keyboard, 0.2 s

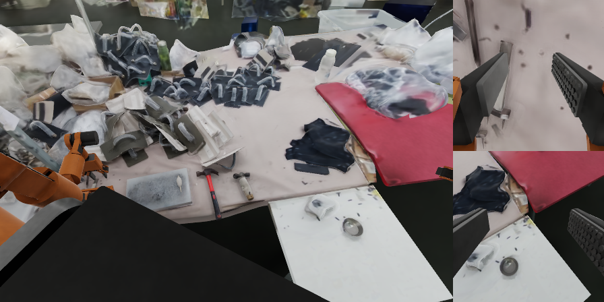R 625 499 328, 32 67 67, 91 -1 -42, 72. L -629 890 588, -17 97 16, 96 12 27, 44. Base. Head 27 50. Camera 942, 0 77 64, 100 1 0

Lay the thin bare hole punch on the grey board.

L> a45 f3 s10 i1 q1 l3 z2
